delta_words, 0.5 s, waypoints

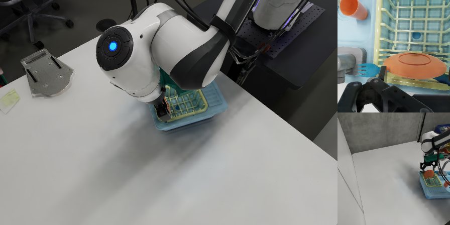R -18 526 313, 19 94 29, 36 20 -91, 88. Camera 657, 1 89 46, 100 -1 0

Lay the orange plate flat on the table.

R right 3 down 11 away 4 tipaway 0
